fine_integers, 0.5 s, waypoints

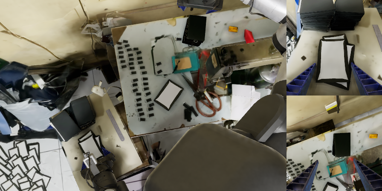R 372 -505 192, 15 -20 -97, -82 -57 -1, 83. L 328 151 -96, 74 -20 -65, -29 -96 -3, 83. Camera 179 -5 1042, 14 -15 -98, -74 -67 0
37184,-50533,19196,26692,-14001,3464,8349,32807,15147,-9569,27351,-4221,12745,8304

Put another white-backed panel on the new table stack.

37145,-50578,19137,26689,-14001,3467,8404,32779,15293,-9601,27452,-4409,12618,6238
